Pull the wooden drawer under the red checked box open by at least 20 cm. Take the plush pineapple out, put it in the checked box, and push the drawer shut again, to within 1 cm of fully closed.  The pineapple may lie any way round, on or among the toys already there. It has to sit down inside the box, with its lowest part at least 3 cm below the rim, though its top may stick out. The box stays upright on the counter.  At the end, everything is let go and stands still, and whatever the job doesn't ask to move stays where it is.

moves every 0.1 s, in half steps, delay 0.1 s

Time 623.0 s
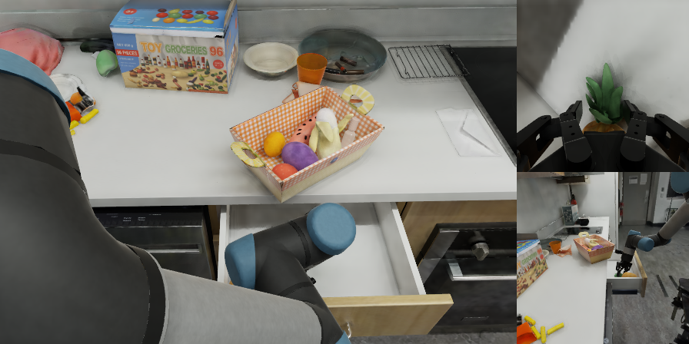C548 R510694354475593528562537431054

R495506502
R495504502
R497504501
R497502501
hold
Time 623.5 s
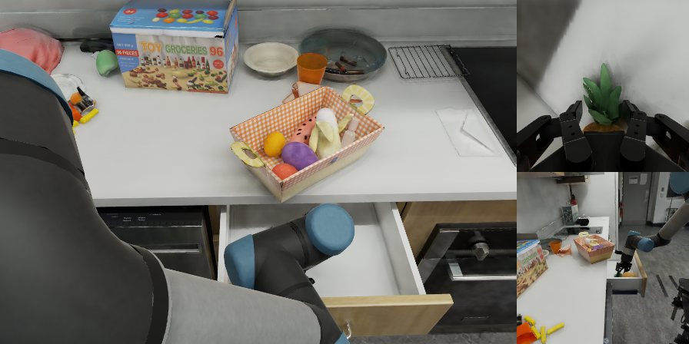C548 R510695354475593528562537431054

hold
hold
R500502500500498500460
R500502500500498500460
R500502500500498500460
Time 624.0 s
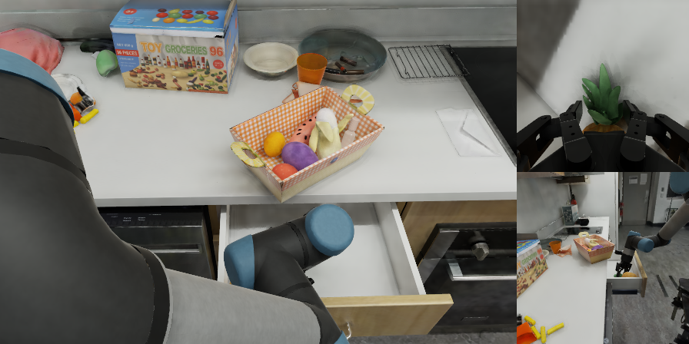C548 R509695354475593528562538431054

hold
R502500501500500500460
R502500501500500500469
R502500501500500500468
R500500500500500500468
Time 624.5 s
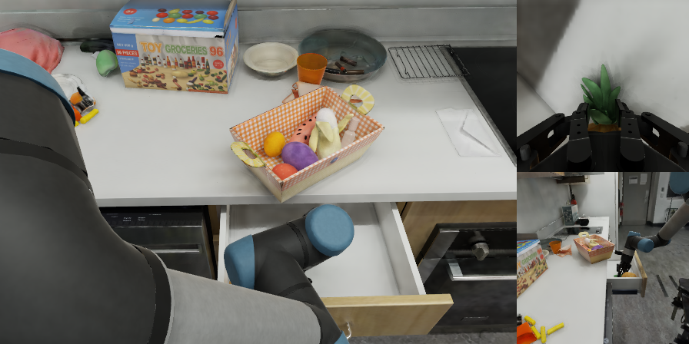C548 R509695354475593528562538431032

R504490500
R508478497
R512468496
R517458496
R519454495
R522450494
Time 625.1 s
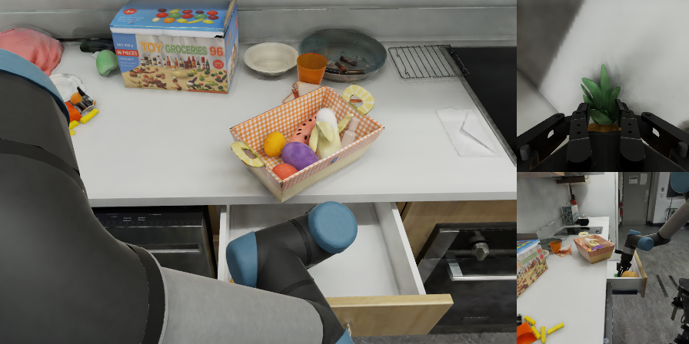C548 R510693354474593528562538431032

R523450492
R523448492
R518460492
R515470495
R510480496
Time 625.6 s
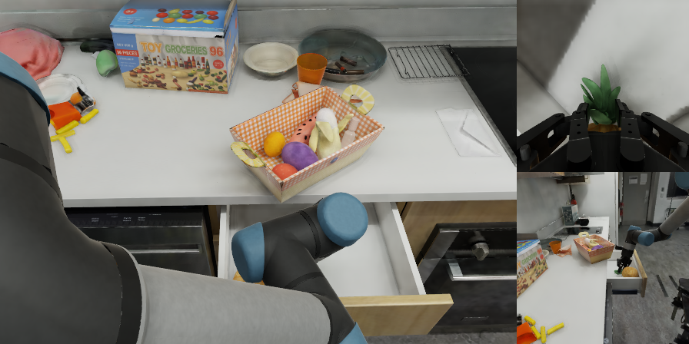C548 R512687353474592528562538431032

R508486497
R508490497
R507490499
R505492498
R504494500
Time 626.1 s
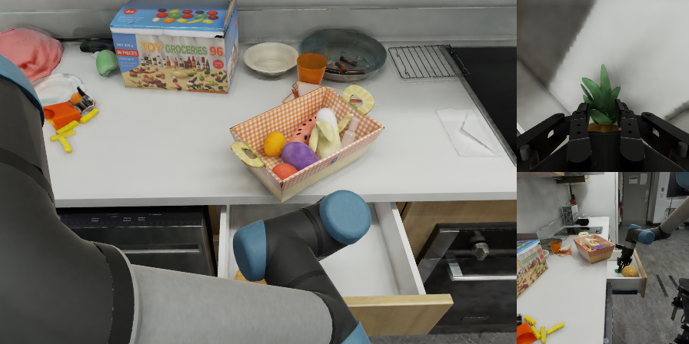C548 R513685353474593528562538431032

R503496499
hold
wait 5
R506482502
R526426506500502496490
R546344510499502491490
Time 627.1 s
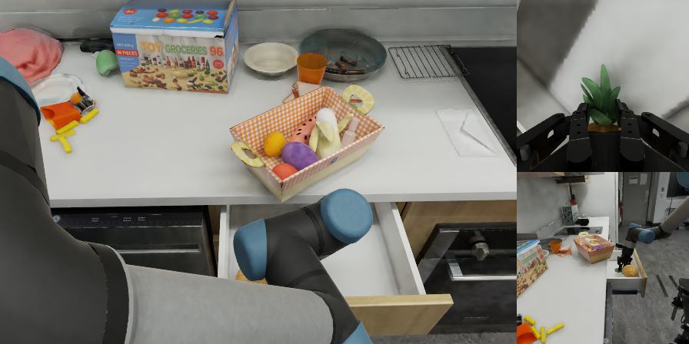C548 R514684353475593528562538431032

R561250509500504485490
R552276506501504487490
R542218497500506483490
R526284495501504487490
R511236483501506486490
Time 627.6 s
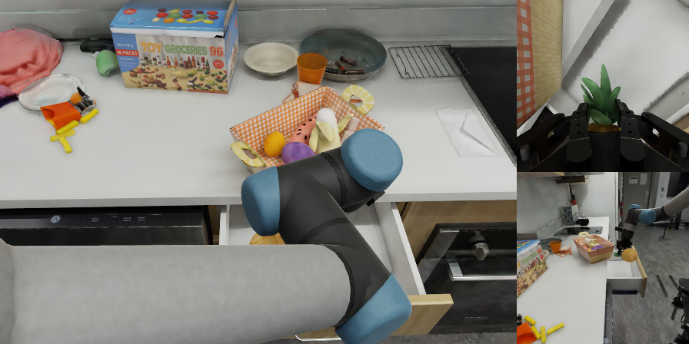C548 R521654354481594528563534430032

R504298484501504487490
R489262474501506487490
R476258469501506486490
R471286469501504487490
R475342477501504492490
